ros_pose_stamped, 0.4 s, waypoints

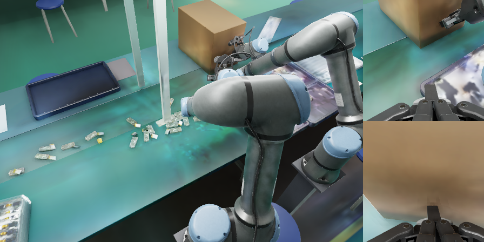R 788 -359 74, 71 12 -69, 17 -99 0, 0. L 555 -134 196, 67 -42 -62, -53 -85 0, 0. Camera -161 495 956, 56 -33 -76, -50 -87 0
right_pose: {position: {x: 0.7877, y: -0.3592, z: 0.0738}, orientation: {x: -0.917, y: -0.079, z: -0.389, w: 0.032}}
right_gripper: {position: 0.0005}
left_pose: {position: {x: 0.5554, y: -0.1342, z: 0.1955}, orientation: {x: 0.863, y: -0.250, z: 0.421, w: 0.121}}
left_gripper: {position: 0.0003}

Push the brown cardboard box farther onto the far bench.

right_pose: {position: {x: 0.7918, y: -0.3601, z: 0.0757}, orientation: {x: -0.917, y: -0.079, z: -0.389, w: 0.030}}
right_gripper: {position: 0.0000}
left_pose: {position: {x: 0.5554, y: -0.1342, z: 0.1956}, orientation: {x: 0.865, y: -0.246, z: 0.422, w: 0.118}}
left_gripper: {position: 0.0002}
